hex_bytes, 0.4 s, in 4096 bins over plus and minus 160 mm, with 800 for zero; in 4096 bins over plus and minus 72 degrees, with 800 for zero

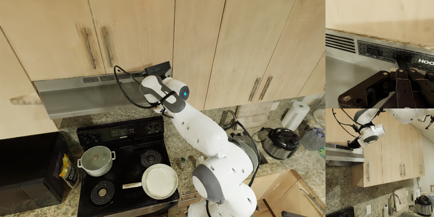R -95 523 896, -55 23 80, 82 1 57, 0. Camera 1463, 0 65 76, 100 0 0

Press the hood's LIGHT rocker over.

7B87D278B8117E97FCFFF
